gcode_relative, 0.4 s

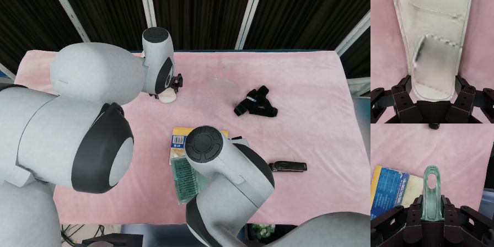R 290 -113 128, 4 -22 -97, -97 -23 1, 26. L 610 87 12, 0 0 -100, 37 -93 0, 66. Camera 158 -19 834, 37 3 -93, 5 -100 -1

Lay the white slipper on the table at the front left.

T1 G91 G1 X-23.5 Y-0.1 Z-1.1 A0.0 B-0.1 C-5.6 S0.3
T2 G91 G1 X0.0 Y0.0 Z0.0 A0.0 B0.0 C0.0 S25.6
